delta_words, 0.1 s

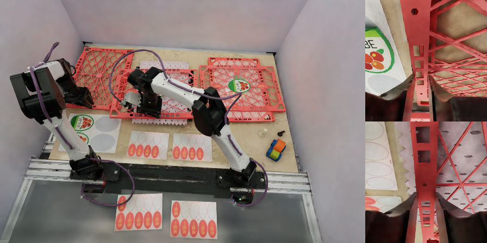R -97 796 448, -15 99 -2, 0 2 100, 25. L -431 834 515, 1 100 -3, 8 3 100, 20. Camera 867, 2 89 46, 100 -2 0

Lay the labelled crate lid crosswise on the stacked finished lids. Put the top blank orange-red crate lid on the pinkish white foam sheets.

R left 3 up 7 away 2 tipaway 1 tipleft 1 close 16 L up 10 away 2 tipaway 1 close 14
